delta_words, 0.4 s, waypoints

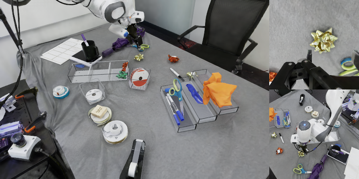R -25 509 954, 17 98 13, -62 0 79, 72. Camera 602, -4 67 74, 100 6 0

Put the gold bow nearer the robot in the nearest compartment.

R right 22 down 76 away 5 tipaway 0 open 1
